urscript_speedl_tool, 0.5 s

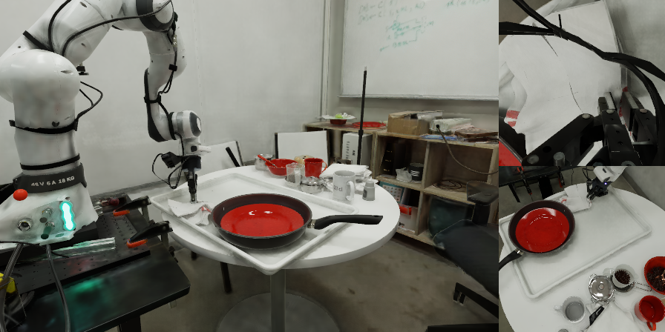R -223 418 1003, 7 88 -46, -13 47 87, 13. Camera 450, -1 28 96, 100 3 0

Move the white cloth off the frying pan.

speedl(in_tool([-0.021, -0.092, -0.106, -0.01, 0.01, -0.01]), a=5)
rq_move(254)
